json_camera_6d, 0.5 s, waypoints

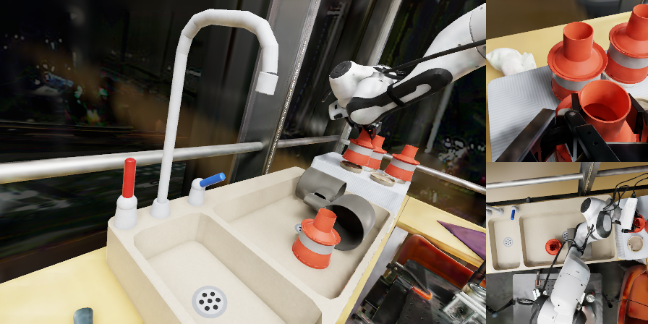R 496 -111 950, 57 50 65, 49 42 -76, 47. Camera 428, 23 -91 -34
{"arm": {"position": [0.496, -0.111, 0.950], "rotation": [0.653, -0.757, 0.006, 0.494, 0.420, -0.762], "gripper": 0.047}}

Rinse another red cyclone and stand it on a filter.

{"arm": {"position": [0.489, -0.095, 0.970], "rotation": [0.629, -0.777, 0.006, 0.511, 0.408, -0.757], "gripper": 0.006}}
